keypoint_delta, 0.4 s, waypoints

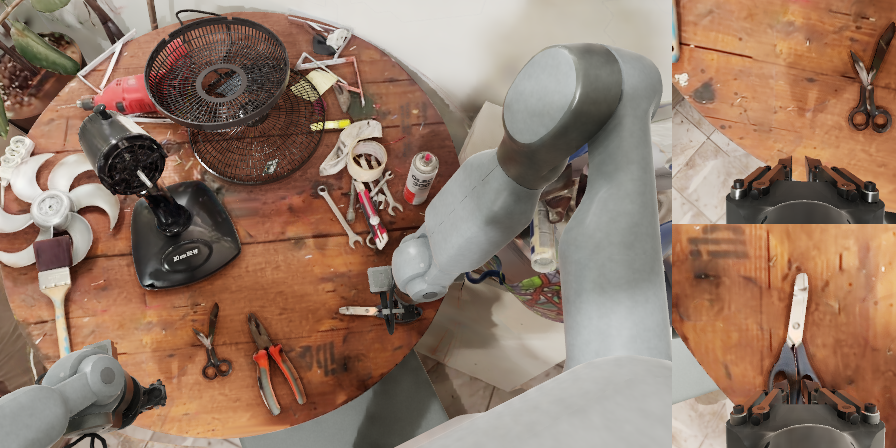R 130 1060 235, -1 100 0, -11 0 99, 18. L -323 995 45, 0 100 0, 95 0 31, 16. Camera 1075, 0 93 37, 100 0 0

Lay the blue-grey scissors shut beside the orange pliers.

R509500502499500519505500483 L500500500495500498504500501
